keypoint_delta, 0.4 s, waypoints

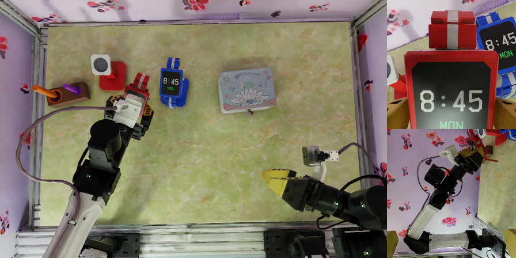R 163 536 -58, -93 13 34, 16 98 7, 93. L -165 672 134, 18 53 83, 93 19 -33, 66. Camera 862, 0 100 9, 100 0 0

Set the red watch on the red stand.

R500500500501505500499496499 L481488560456542477471570434
